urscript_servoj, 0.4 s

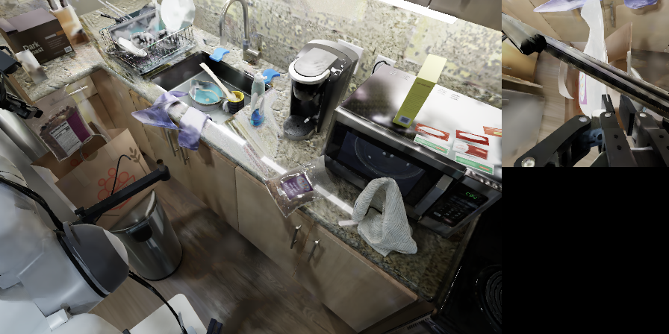R joints 93 36 0 -51 -26 106 -100, 805 -69 372, 35 -39 -85, -91 -34 -22, 13. Camera -6 -142 889, 47 -39 -79, -63 -78 0
servoj([1.6167, 0.6248, -0.0008, -0.8855, -0.4512, 1.8486, -1.7499])
rq_move(218)

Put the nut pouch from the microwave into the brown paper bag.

servoj([1.6145, 0.6583, -0.0056, -1.0754, -0.4851, 2.0274, -1.6522])
rq_move(253)
